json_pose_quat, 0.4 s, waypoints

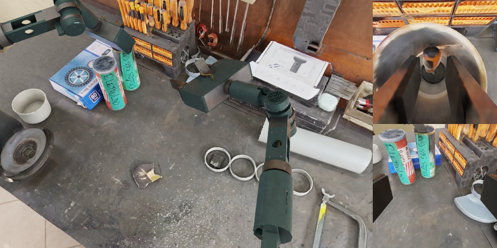R 675 32 228, 24 85 -47, 96 -27 0, 80. L 714 291 168, 49 1 -87, 0 -100 -1, 21. Camera 214 -255 813, 47 30 -83, 53 -84 0
{"right": {"position": [0.675, 0.032, 0.228], "rotation": [0.311, -0.683, -0.517, -0.412], "gripper": 0.080}, "left": {"position": [0.714, 0.291, 0.168], "rotation": [0.005, -0.967, 0.000, -0.254], "gripper": 0.021}}

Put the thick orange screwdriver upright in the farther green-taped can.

{"right": {"rotation": [0.311, -0.683, -0.516, -0.413]}, "left": {"position": [0.701, 0.290, 0.238], "rotation": [0.007, -0.966, 0.001, -0.258], "gripper": 0.020}}
